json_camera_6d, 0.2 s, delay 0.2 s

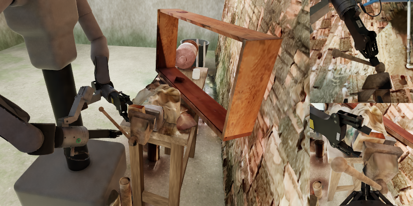R -120 101 745, 62 8 78, 79 0 -62, 0. L -93 29 804, 56 39 -73, 2 88 48, 62. Camera 516, 0 -87 -50
{"right": {"position": [-0.120, 0.101, 0.745], "rotation": [0.048, -0.997, 0.064, 0.785, -0.002, -0.619], "gripper": 0.000}, "left": {"position": [-0.093, 0.029, 0.804], "rotation": [-0.827, 0.282, -0.486, 0.018, 0.878, 0.478], "gripper": 0.062}}

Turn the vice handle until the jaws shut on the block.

{"right": {"position": [-0.122, 0.104, 0.740], "rotation": [0.048, -0.997, 0.064, 0.785, -0.002, -0.620], "gripper": 0.000}, "left": {"position": [-0.094, 0.027, 0.810], "rotation": [-0.823, 0.287, -0.490, 0.019, 0.877, 0.481], "gripper": 0.062}}
